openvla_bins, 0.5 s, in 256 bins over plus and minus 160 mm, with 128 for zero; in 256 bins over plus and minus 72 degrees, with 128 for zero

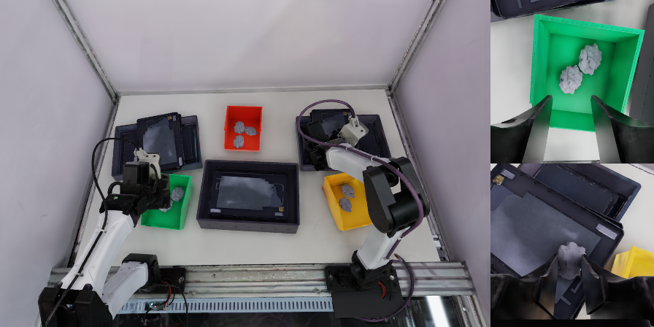R 322 -38 1023, 71 -22 67, 57 73 -37, 30. L -268 107 952, 3 -10 99, 100 -1 -3, 51. Camera 953, -3 -52 -85

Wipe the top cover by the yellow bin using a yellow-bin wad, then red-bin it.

124 103 117 130 130 125 35 128 128 128 128 128 128 154
